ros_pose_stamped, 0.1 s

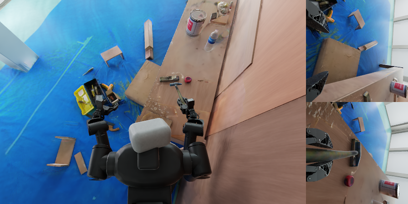R 485 -259 177, 84 16 -51, 19 -98 0, 29. L 490 325 142, 79 -25 -56, -28 -96 2, 92. Camera 15 -19 1294, 37 0 -93, -2 -100 0
right_pose: {position: {x: 0.4848, y: -0.2594, z: 0.1765}, orientation: {x: -0.866, y: -0.082, z: -0.491, w: 0.048}}
right_gripper: {position: 0.0294}
left_pose: {position: {x: 0.4896, y: 0.3253, z: 0.1416}, orientation: {x: 0.875, y: -0.122, z: 0.462, w: 0.076}}
left_gripper: {position: 0.0924}

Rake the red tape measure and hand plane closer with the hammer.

right_pose: {position: {x: 0.5099, y: -0.2448, z: 0.1639}, orientation: {x: -0.873, y: -0.076, z: -0.480, w: 0.050}}
right_gripper: {position: 0.0000}
